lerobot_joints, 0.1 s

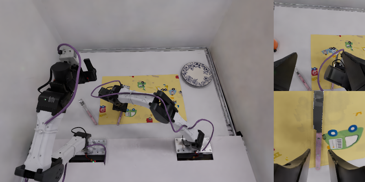R joints 64 138 118 -67 17 78, 219 115 40, 28 -9 -96, -25 -97 2, 34. L joints -12 53 75 -43 -8 -13, 279 257 375, 93 -7 -37, -1 -99 16, 91. Camera -159 16 960, 49 0 -87, -2 -100 -1
{"right_j1.pos": 64.5, "right_j2.pos": 138.4, "right_j3.pos": 118.2, "right_j4.pos": -67.3, "right_j5.pos": 17.0, "right_j6.pos": 78.5, "right_grip.pos": 37, "left_j1.pos": -12.4, "left_j2.pos": 52.9, "left_j3.pos": 74.6, "left_j4.pos": -42.9, "left_j5.pos": -8.1, "left_j6.pos": -12.6, "left_grip.pos": 100}

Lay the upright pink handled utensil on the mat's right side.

{"right_j1.pos": 64.2, "right_j2.pos": 139.7, "right_j3.pos": 115.5, "right_j4.pos": -63.1, "right_j5.pos": 17.2, "right_j6.pos": 78.3, "right_grip.pos": 37, "left_j1.pos": -12.4, "left_j2.pos": 52.9, "left_j3.pos": 74.6, "left_j4.pos": -42.9, "left_j5.pos": -8.1, "left_j6.pos": -12.6, "left_grip.pos": 100}
